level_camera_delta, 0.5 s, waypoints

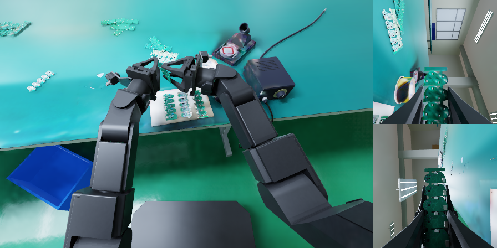R -57 338 370, -97 0 26, -1 100 -2, 33. L -92 338 396, 33 0 95, 0 -100 0, 33. Base. Camera 460, 0 87 50, 100 0 0

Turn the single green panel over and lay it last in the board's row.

R500498500500500501495 L502500499500500500530 B500500501
